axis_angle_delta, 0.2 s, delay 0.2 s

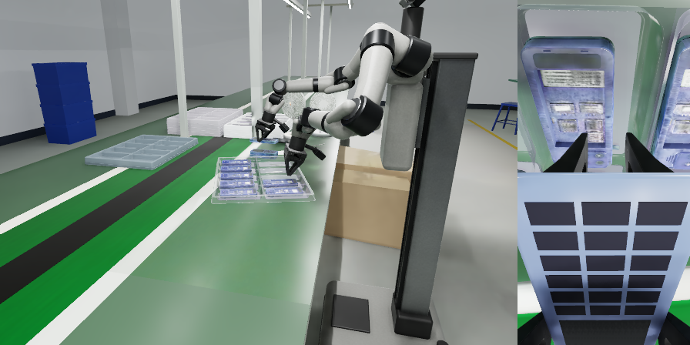R 551 -312 88, 31 -1 -95, 10 99 2, 55. L 347 60 62, 24 5 -97, -33 94 -3, 20. Camera 130 1278 477, 25 -91 -32, -96 -26 0

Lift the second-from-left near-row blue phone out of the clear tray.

right position: 0.0 0.4 -1.6; rotation: -0.98 -0.20 -0.05 1.1; gripper: 1.4
left position: 0.3 0.1 -1.1; rotation: 0.96 -0.21 -0.20 1.6; gripper: 2.0
